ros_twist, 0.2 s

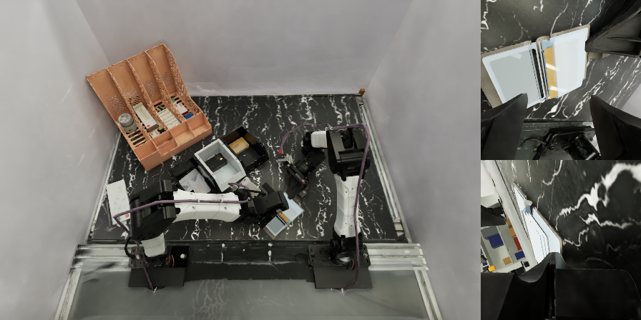R 226 -162 12, -50 71 -51, 31 -40 -86, 0. L 145 -94 73, 51 -29 -81, 51 -66 55, 70. Camera -182 10 962, 51 1 -86, 0 -100 -2

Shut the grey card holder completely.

right_twist: {linear: {x: 0.000, y: 0.000, z: 0.000}, angular: {x: 0.00, y: 0.00, z: 0.00}}
right_gripper: {position: 0.000}
left_twist: {linear: {x: -0.002, y: 0.002, z: -0.003}, angular: {x: 0.00, y: 0.01, z: 0.01}}
left_gripper: {position: 0.070}
